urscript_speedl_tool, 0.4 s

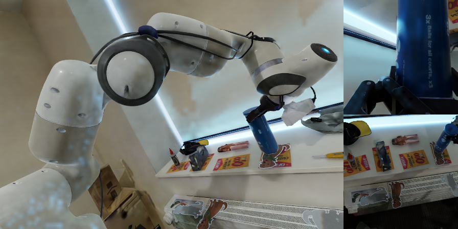R 322 211 642, -22 49 85, -97 -1 -25, 73. Camera 400, -2 4 100, 89 45 0

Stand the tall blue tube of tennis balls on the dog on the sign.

speedl(in_tool([0.004, 0.001, 0.001, 0.00, 0.00, 0.00]), a=5)
rq_move(158)
